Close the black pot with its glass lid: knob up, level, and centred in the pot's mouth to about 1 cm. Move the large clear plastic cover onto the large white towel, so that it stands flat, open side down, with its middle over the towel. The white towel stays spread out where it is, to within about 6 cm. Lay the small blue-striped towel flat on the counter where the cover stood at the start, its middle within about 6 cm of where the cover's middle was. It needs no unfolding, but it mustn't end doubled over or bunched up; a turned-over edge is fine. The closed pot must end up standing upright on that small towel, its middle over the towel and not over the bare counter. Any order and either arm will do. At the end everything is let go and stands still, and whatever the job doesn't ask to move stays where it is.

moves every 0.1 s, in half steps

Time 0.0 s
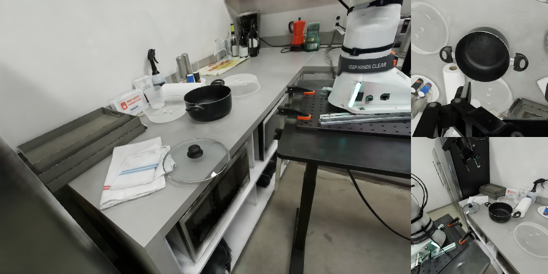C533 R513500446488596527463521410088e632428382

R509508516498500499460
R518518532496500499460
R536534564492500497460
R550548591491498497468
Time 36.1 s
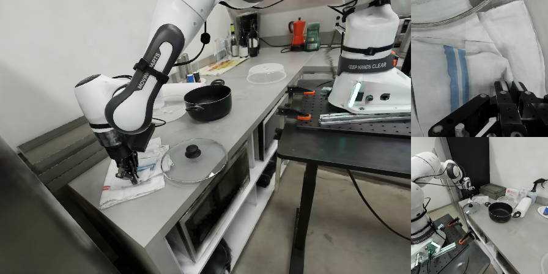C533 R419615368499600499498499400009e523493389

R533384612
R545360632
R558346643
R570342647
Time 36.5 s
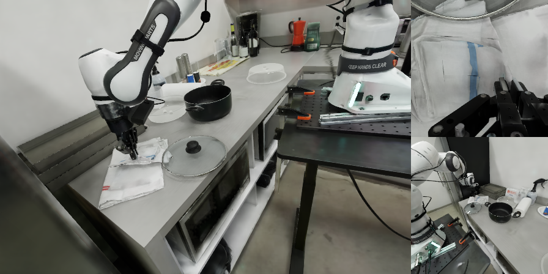C533 R418603384497600500498500400009e525483396

R578344646500500494490
R586346638500500494490
R591344629499500491490
R600340618499498491490
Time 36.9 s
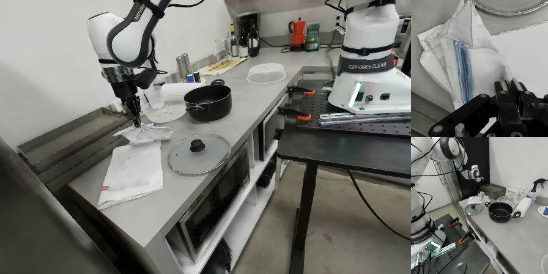C533 R421584407496600501498501400009e531467405

R602336606499496491491
R607330592501494492491
R610328583501492492491
R615330581501492492491
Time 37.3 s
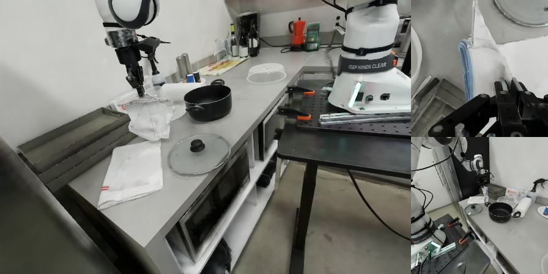C533 R428560426496600504502504400009e542452411

R620336585503490492491
R629352596503490492491
R635370609502490494491
R642394623502492494491
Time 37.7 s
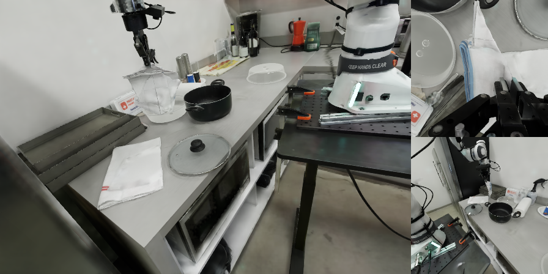C533 R438539443495600507508508401009e554441413

R647412629502492494491
R650432632502492494491
R650446632502492494491
R648464631502492494491
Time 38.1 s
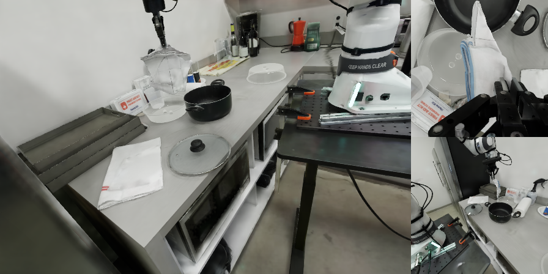C533 R453530467495599511513512402009e564435417

R644476630501492496491
R640488630501492498491
R633494630502490501491
R629498631501490503491
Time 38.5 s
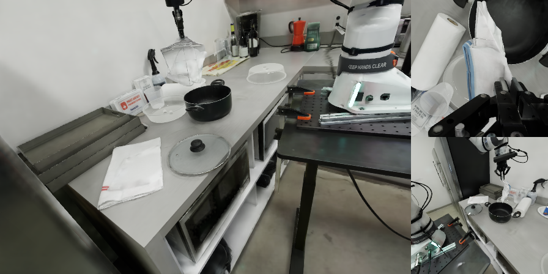C533 R468529488497599514518514403009e569433420

R625498629500492504491
R623496628500492504491
R621496630500492504491
R616498630500492504491
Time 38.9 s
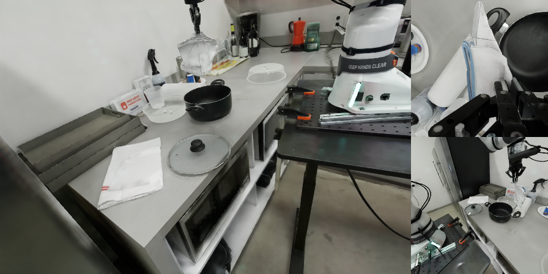C533 R484529512496598517523517404009e573433425

R611502633500492504491
R605504637502492505491
R599504643502492505491
R588516648502490505491
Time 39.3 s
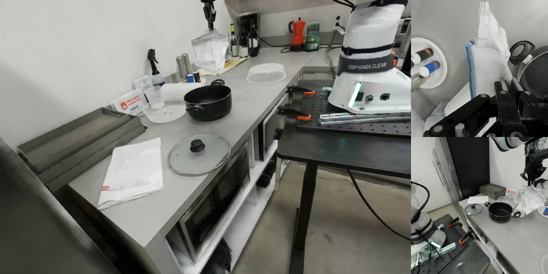C533 R500530534494598519528520406009e575435431

R579526650502490505491
R559552652502490505491
R544572653504492506491
R524594649504492506491
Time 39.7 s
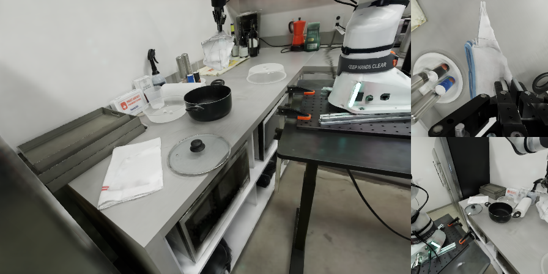C533 R512536557493597522534523409009e574442443

R510606646504492508491
R500600632504492508491
R495588624504494508491
R494562602502496507491
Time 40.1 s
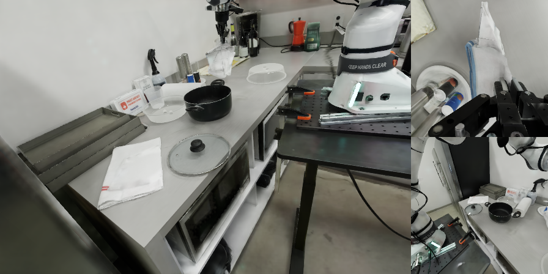C533 R514556577492597524539525411009e570460458

R492538585501498509491
R493512555501500509491
R493492530497500508491
R496480511496500505491
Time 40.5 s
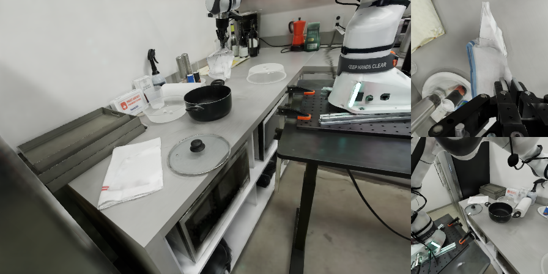C533 R514562586490596526540528413009e569471464

R497474501496502505491
R501474496494502504491
R507478494494502504491
R507482494494502504491
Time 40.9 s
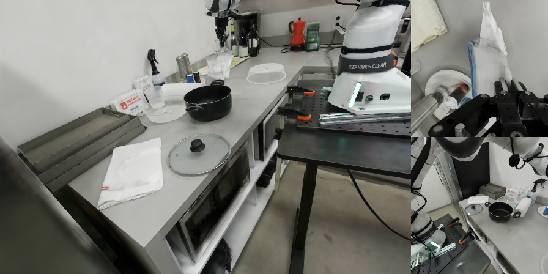C533 R513561587489596526539528412009e569472465

R508486495
R507490492
R503494492
R501496492
